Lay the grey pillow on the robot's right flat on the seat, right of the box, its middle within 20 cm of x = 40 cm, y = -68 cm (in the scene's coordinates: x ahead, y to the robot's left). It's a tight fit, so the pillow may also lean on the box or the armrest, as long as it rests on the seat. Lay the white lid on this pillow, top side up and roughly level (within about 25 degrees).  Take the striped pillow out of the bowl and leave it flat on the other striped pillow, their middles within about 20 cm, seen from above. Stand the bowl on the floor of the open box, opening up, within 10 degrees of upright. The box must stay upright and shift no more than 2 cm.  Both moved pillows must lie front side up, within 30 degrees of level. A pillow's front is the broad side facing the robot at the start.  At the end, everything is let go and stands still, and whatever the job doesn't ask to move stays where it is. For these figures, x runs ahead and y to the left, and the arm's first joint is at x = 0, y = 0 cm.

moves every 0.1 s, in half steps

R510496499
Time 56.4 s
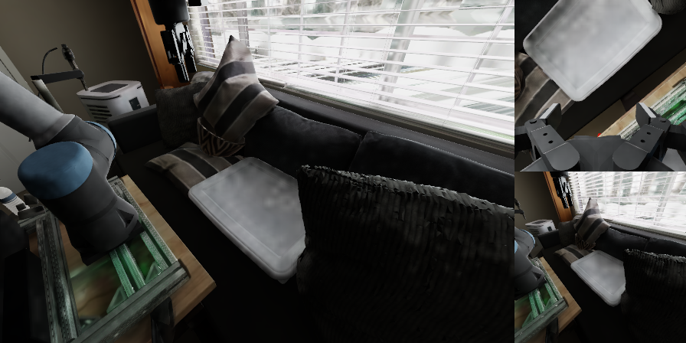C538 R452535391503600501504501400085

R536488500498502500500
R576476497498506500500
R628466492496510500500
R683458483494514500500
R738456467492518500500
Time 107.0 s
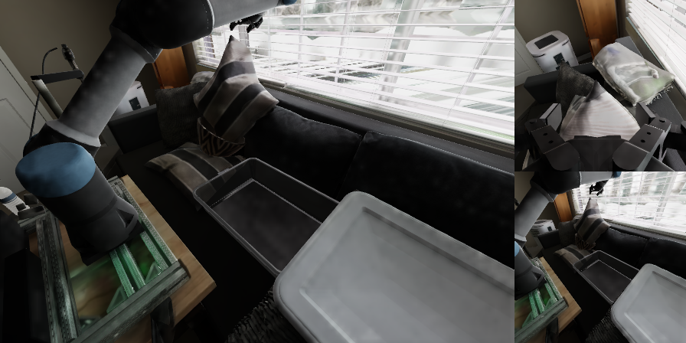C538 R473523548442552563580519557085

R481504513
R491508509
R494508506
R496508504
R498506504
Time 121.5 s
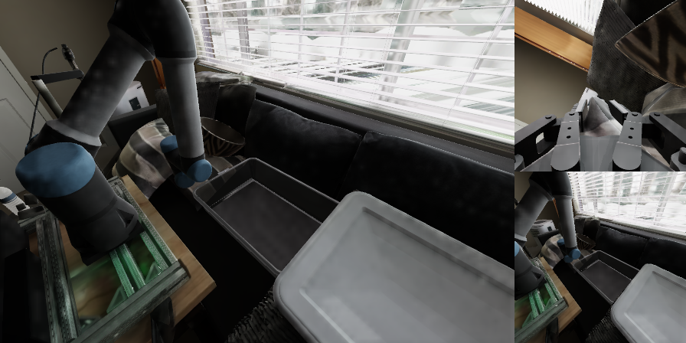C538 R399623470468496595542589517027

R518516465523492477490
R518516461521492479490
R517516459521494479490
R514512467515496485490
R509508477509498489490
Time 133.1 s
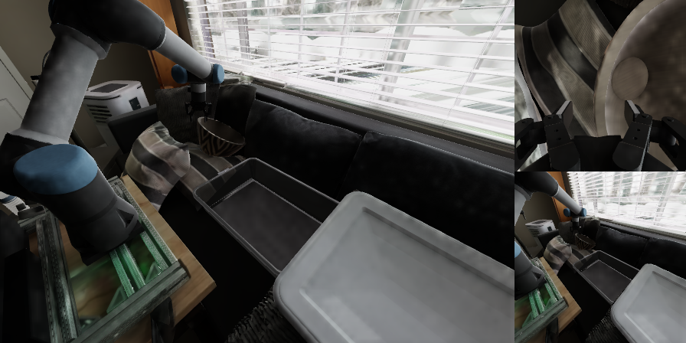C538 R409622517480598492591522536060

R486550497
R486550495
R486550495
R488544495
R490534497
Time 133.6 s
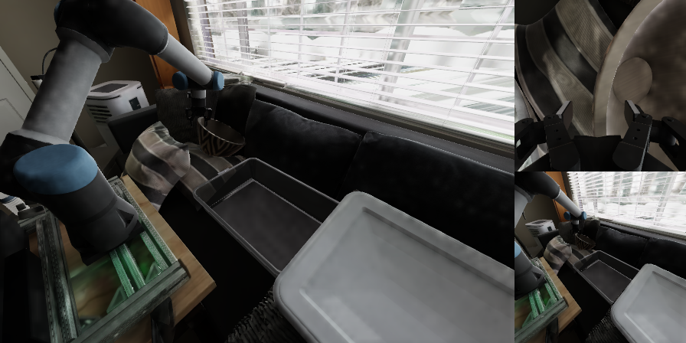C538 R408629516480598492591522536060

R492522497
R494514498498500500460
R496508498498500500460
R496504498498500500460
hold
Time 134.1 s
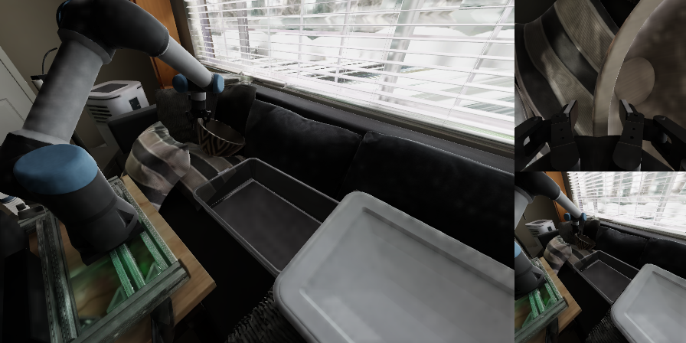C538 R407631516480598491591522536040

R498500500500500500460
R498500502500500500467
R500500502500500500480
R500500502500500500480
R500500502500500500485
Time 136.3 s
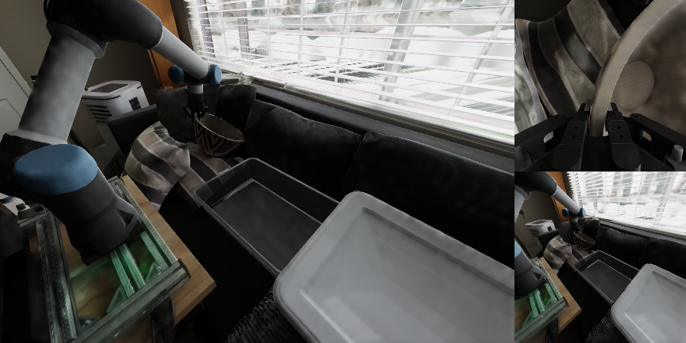C538 R405621514480597490591523535013

R489438491
R487438491
R487438491
R487438491
R487438491
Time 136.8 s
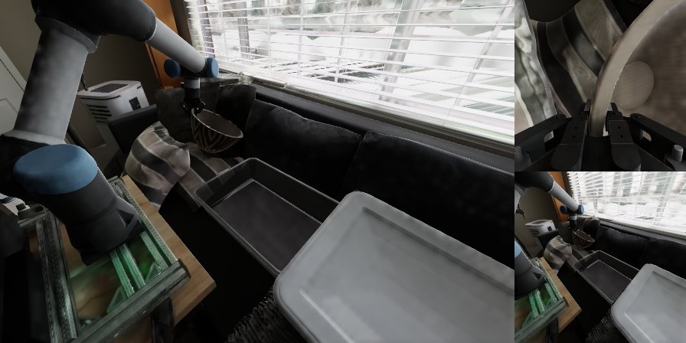C538 R403614512479597490591523535013

R490450495
R494460496
R496472500
R498478500
R500482502
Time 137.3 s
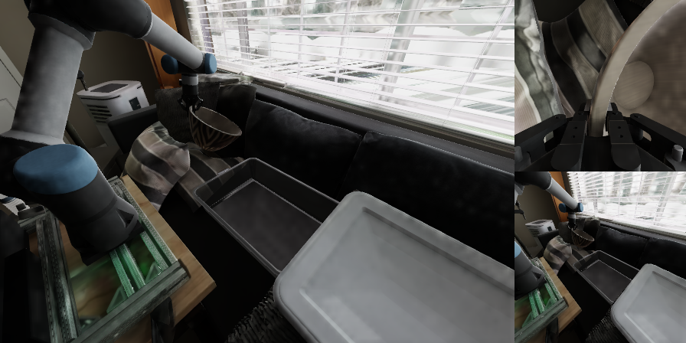C538 R402611511480597490591523535013

R500482502
R500484502
R500488502
R500494502
hold
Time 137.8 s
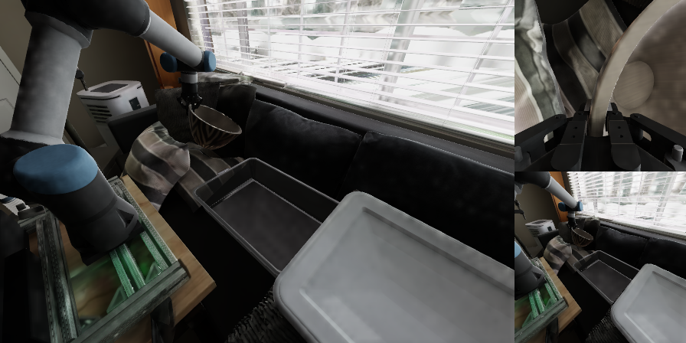C538 R402608512480597491591522536013

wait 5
R507494490500504498490
R524468462500514494490
R545432417499530488490
R568396366501548482490
R583372315501566476490
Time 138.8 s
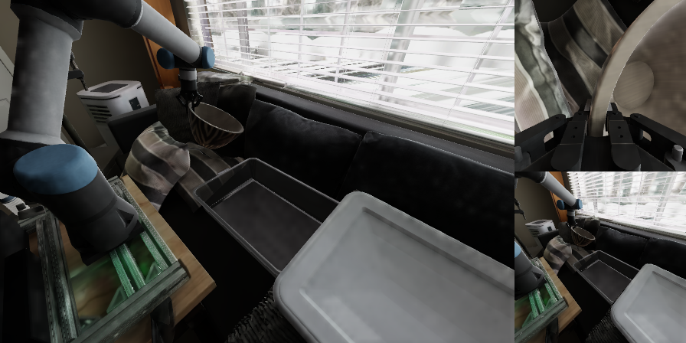C538 R405604506482598492594520529013

R568394341501556480490
R566396312501564478490
R557406294503568478490
R550416276503570476490
R541432285503568478490
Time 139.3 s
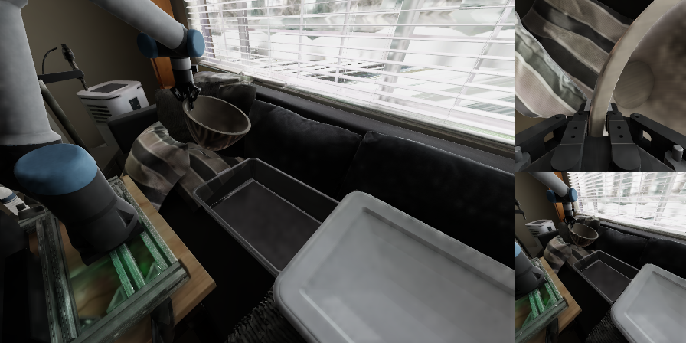C538 R415587478491600497600508497013

R529452324503554482490
R519472379501538488490
R511486425502522492490
R508494459502512496490
R505498480500506496490
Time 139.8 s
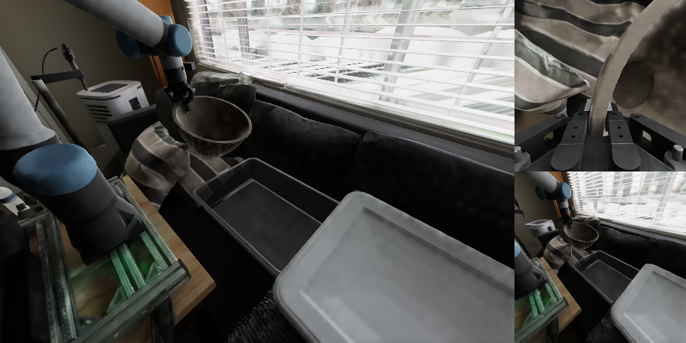C538 R418581457498600500597501475013

R503498490
R504500494
R504500496
hold
hold
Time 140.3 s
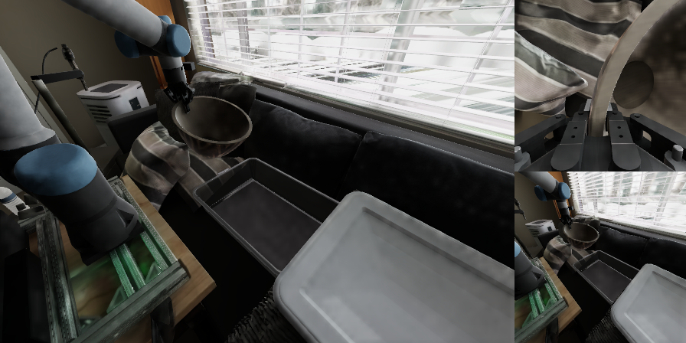C538 R418581456500600499596500473013

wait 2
R512510503500502500490
R546538505498508496490
R596580504495516490490
R654630496493526482490
R707680479489536477490
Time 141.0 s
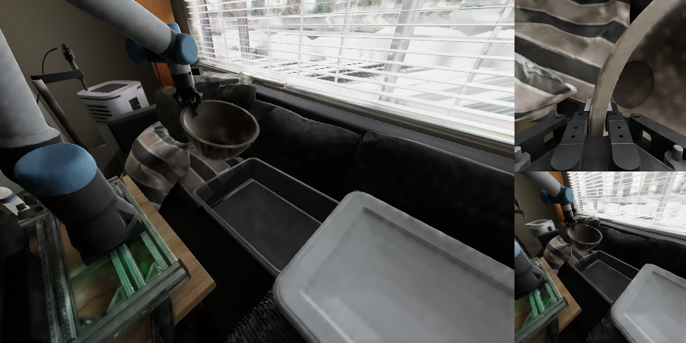C538 R425586456502600499595497470013

R675656477491530481490
R699684452489536477490
R646640457491526485490
R670670427487532481490
R684696394485538477490
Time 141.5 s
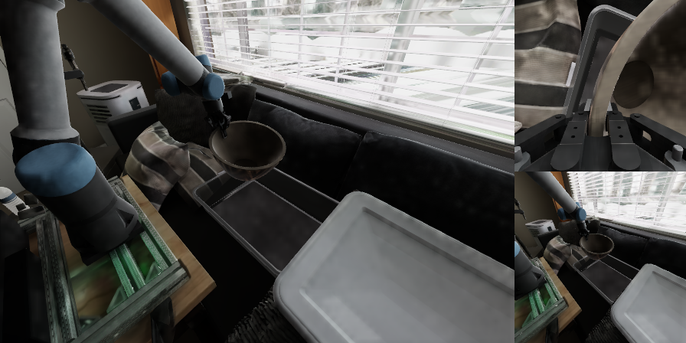C538 R453610452513599493588485454013

R649662407487532481490
R655680378485536479490
R644682359483538477490
R607644383487530483490
R596642372485530483490
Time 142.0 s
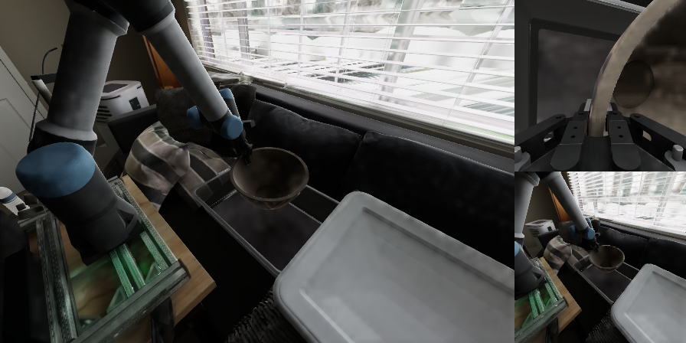C538 R479638434523596481574471440013

R577624379487528485490
R558602398489522489490
R537574426492516493490
R519548453494510496490
R508528473496504498490
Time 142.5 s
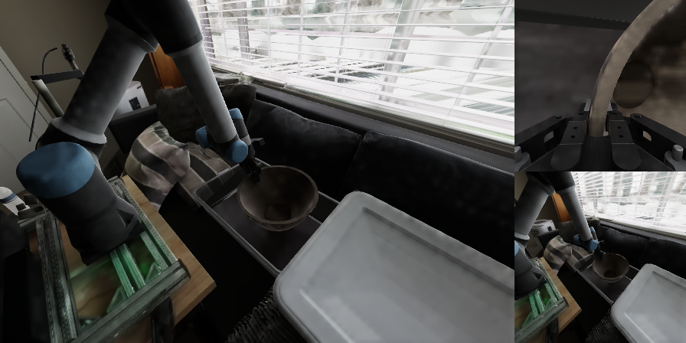C538 R487651421526593474566464434013

R501516484
R499512490
R498508494
R498508496
R498504498
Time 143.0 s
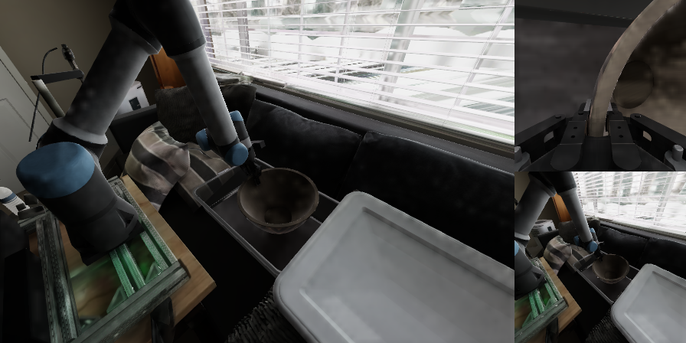C538 R488652419526593473565463434013

hold
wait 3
R502510498
R504522496
R506534496
R508540494
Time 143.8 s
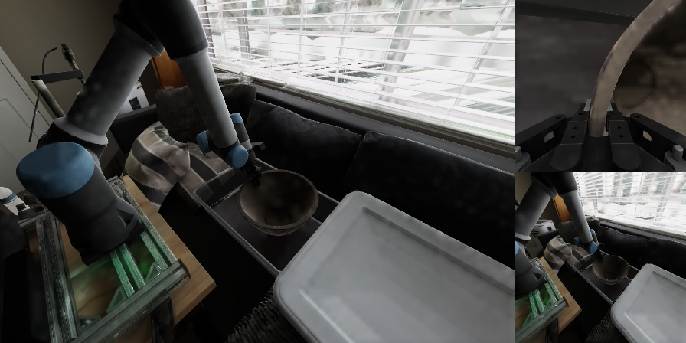C538 R488655419526593473566463434013

R510544493502502500490
R510536495
R508530498
R506526500
R504522502
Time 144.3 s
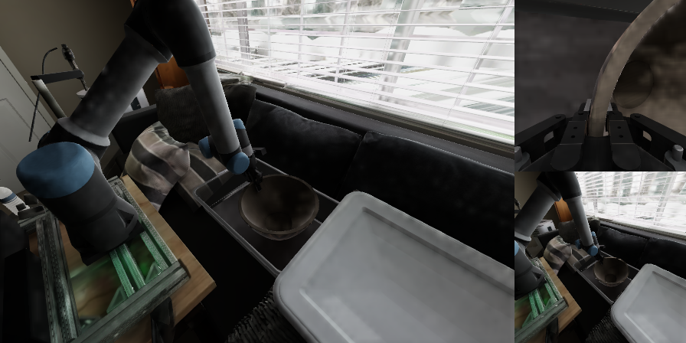C538 R488660418525593473565463434013

R504520504
R502514504502500500537
R502510504502500500537
R502506504500500500537
R502504504500500500537
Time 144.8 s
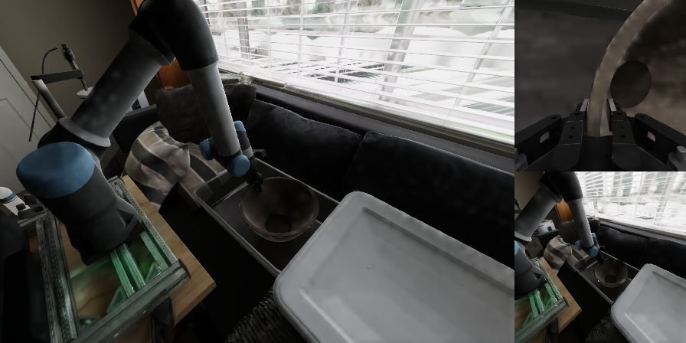C538 R489662418525593473565463434028

R502502502500500500529
R500502502500500500514
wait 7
R496490504
R494478506
R491466509
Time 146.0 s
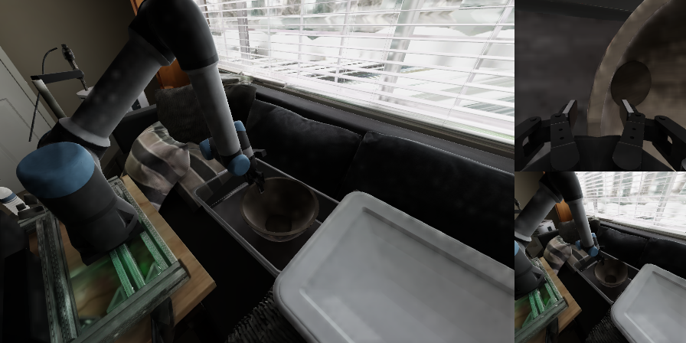C538 R488662418525593473565463434050

R491456513
R489452513
R489450515
R491456511
R491456511
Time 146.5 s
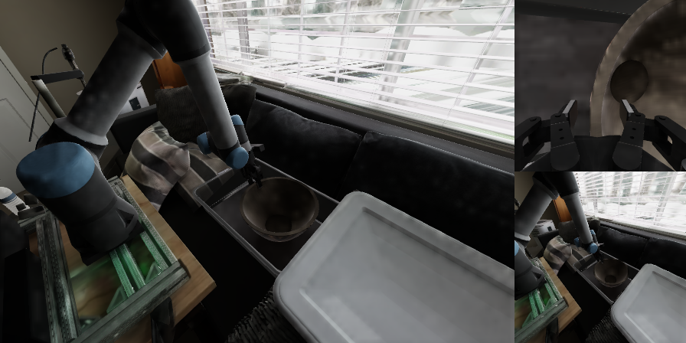C538 R486656420525593473565463434050

R491454511
R491452513
R489448513
R489448515
R489446513
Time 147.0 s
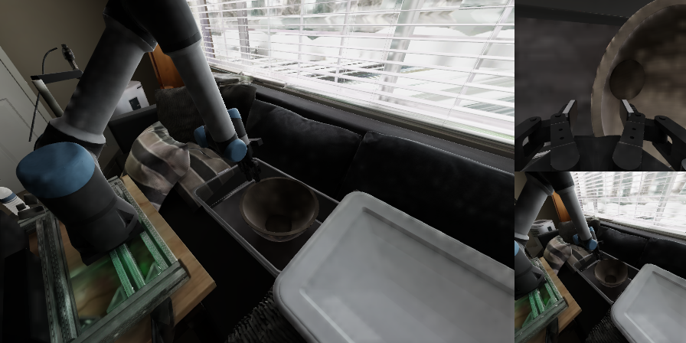C538 R485650422525593473565463434050

R491456511
R495466508
R496476504
R500484502
R500488502
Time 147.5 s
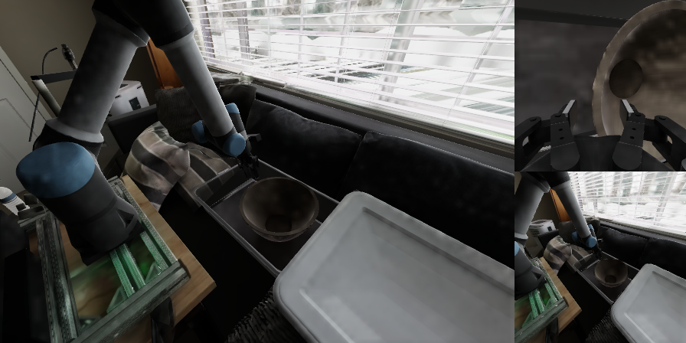C538 R484646423525593473565463434050

R502492500
R502492500
R502494500
R502494500
hold
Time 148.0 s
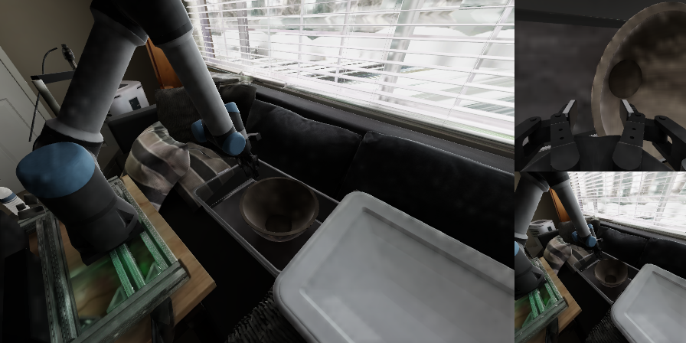C538 R484645423525593473565463434050

hold
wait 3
R494504500500498504500
R482510503503494510500
R462518508503486522500
R437526514508476538500
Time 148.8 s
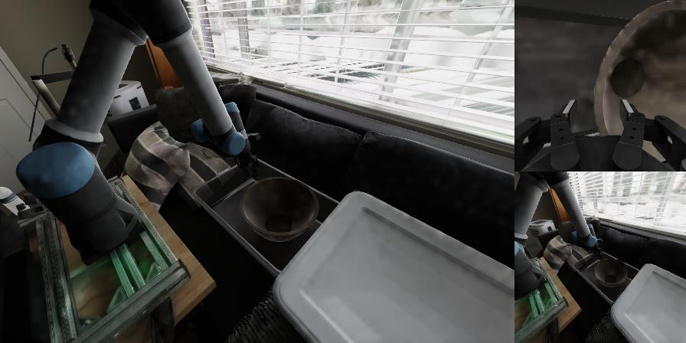C538 R482646423523594474568466435050

R409530520511466551500
R381530525518456565500
R356524531525448575500
R336514538533442584500
R318498545543440587500
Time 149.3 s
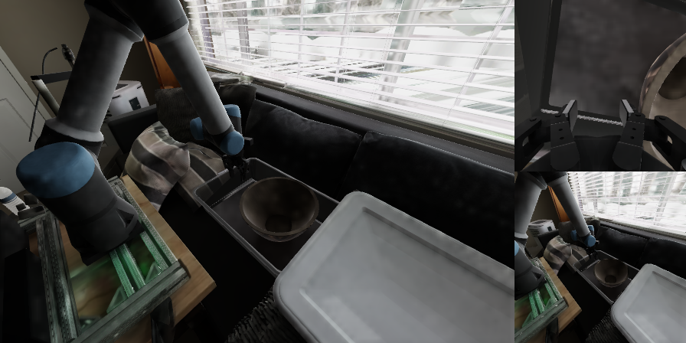C538 R464650427494599485588498452050

R309480554554440591500
R305458560566444590500
R310436568573448586500
R322416573581456581500
R338400576587464573500
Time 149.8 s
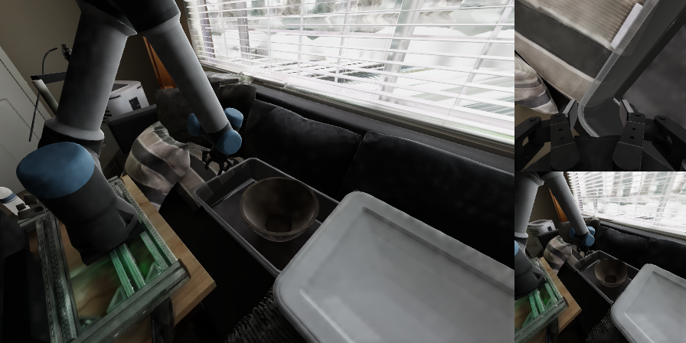C538 R435644436451587508586550487050

R360388577588474567500
R385382577588484557500
R408382574583492547500
R432388568577500539500
R452400559566504530500
